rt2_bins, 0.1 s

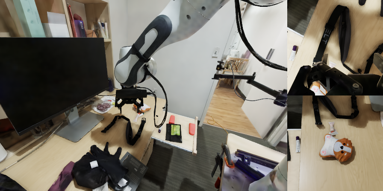R 617 -21 151, 0 0 -100, 72 69 0, 87. Camera 250 384 551, 50 -73 -47, -81 -59 5

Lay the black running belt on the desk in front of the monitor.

0 128 128 128 128 128 128 0
